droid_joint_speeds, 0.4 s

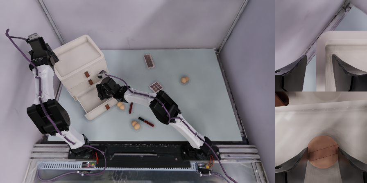R joints 58 146 117 -6 4 22, 359 257 38, 51 66 -55, 64 -72 -27, 51. L joints 21 96 93 -29 -15 -9, 429 517 272, 68 53 -51, 62 -78 1, 45. Camera -175 7 949, 51 3 -86, 1 -100 -2

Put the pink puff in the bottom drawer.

[0.00, -0.01, -0.03, 0.03, -0.01, -0.01, 0.48, 0.00, 0.00, 0.00, 0.00, 0.00, 0.00, 0.48]
